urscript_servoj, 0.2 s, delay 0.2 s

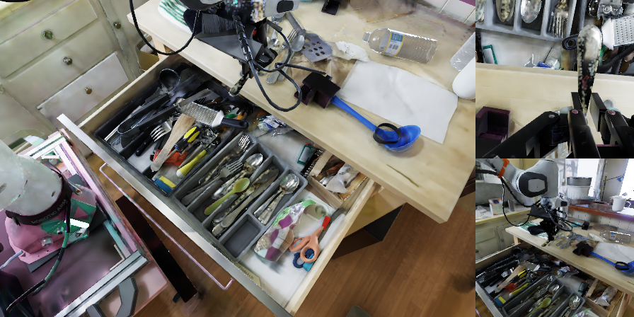R joints 7 1 -18 -125 3 130 -28, 544 -102 94, 7 2 -100, -24 97 0, 12. Camera 208 -455 593, 29 34 -89, 76 -65 -1
servoj([0.1214, 0.0238, -0.3206, -2.1743, 0.0481, 2.2636, -0.4830])
rq_move(217)

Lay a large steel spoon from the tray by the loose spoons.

servoj([0.1519, 0.4300, -0.2546, -1.6352, 0.1099, 2.0422, -0.4451])
rq_move(254)
